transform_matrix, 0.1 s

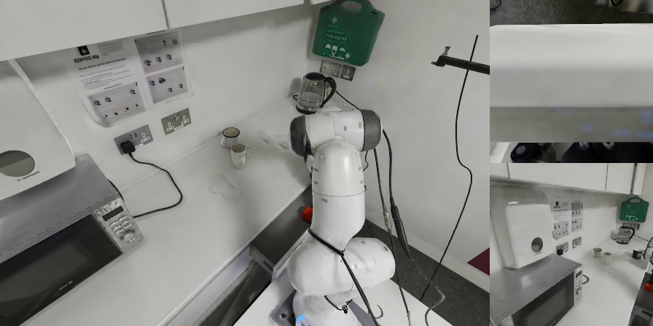R 241 -438 -162, 20 1 -98, -3 100 1, 51. Camera -16 332 770, 54 -51 -67, -70 -72 -1
matrix: -0.979 -0.026 0.204 0.241 -0.024 1.000 0.011 -0.438 -0.204 0.005 -0.979 -0.162; gripper: 0.051

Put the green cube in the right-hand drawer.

matrix: -0.979 -0.026 0.204 0.241 -0.024 1.000 0.010 -0.437 -0.204 0.005 -0.979 -0.163; gripper: 0.072
